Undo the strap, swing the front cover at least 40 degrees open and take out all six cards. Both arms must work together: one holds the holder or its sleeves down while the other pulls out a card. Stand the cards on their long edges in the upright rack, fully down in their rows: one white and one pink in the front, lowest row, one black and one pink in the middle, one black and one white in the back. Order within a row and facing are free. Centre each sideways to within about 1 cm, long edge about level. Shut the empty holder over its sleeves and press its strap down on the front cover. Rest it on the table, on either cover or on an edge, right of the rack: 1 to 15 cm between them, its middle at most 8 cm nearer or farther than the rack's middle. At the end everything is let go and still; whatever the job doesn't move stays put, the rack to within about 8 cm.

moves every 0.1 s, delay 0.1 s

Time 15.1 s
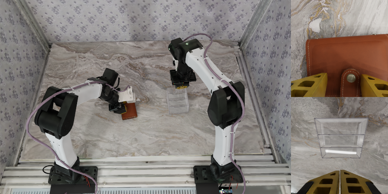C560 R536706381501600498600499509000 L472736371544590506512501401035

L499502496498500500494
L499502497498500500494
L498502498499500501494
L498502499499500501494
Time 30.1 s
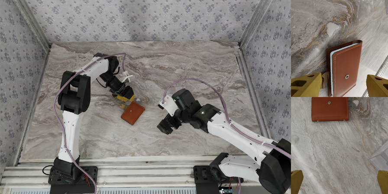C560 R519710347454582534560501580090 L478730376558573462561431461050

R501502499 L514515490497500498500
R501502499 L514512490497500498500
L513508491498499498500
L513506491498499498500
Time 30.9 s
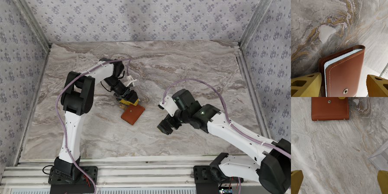C560 R519711347454582533560501580090 L482735373556573461562432462050

L509489495499499497500
L512484492499500497500
L514480491500500497500
L516474488500500496500
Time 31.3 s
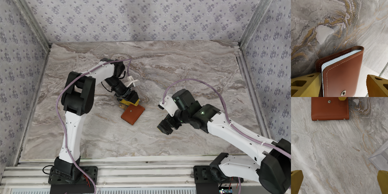C560 R519711347454582533560501580090 L483735373556573461563431463050

L517468486501500496500
L515464479501499496500
L512462473500499496500
L511465468500499496500
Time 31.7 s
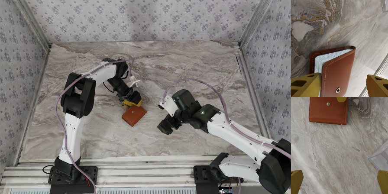C560 R519711347454582533560501580090 L486730369556573461563432462050

L513469467500499496500
L519475470500499496500
L525479475501499496500
L530485480502499495500
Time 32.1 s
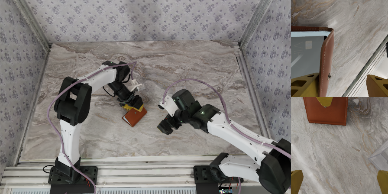C560 R519711347454582534560501580090 L489724359555573460563432463050

L531489481501498495500
L532495482501498495500
L530499484502498495500
L523497490502498495500
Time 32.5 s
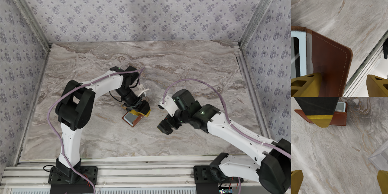C560 R519711347454582534560501580090 L497725352554573459563432463050

L520498494503498494500
L518498497503498494500
L517500495503499494500
L515498494502500494500
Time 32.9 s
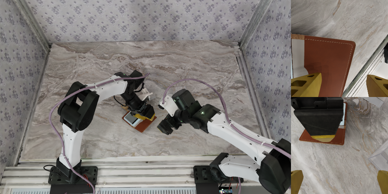C560 R519711347454582534560501580090 L501728350555573460564432464050

L512499496502500495500
L510499497502499495500
L509501496501500495500
L509502495501500496500
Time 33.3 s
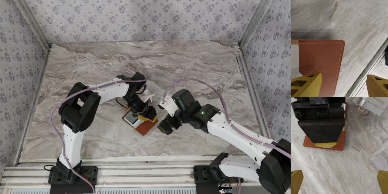C560 R519711347454582534560501580090 L503730349556573461563432463050

L510502495501500496500
L510503495501500496500
L508502496500501496500
L507500497500501496500
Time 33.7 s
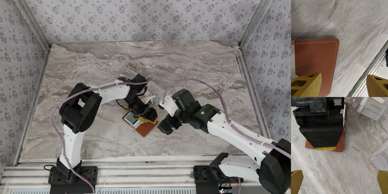C560 R519711347454582534560501580090 L504731348556573461563432463050

L506500497500501496500
L505500497500501496500
L505500497500501497500
L505500496500501497500
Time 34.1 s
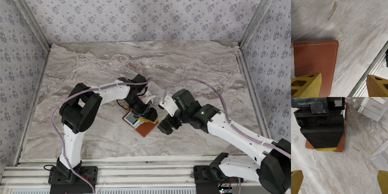C560 R519711347454582534560501580090 L505732349557573462563432463050

L504500496
L503500496
L502499499
L501498500
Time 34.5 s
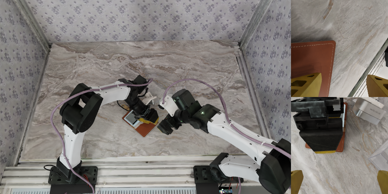C560 R519711347454582534560501580090 L506732347558572461561430462050

hold
hold
hold
L490492502500490500478
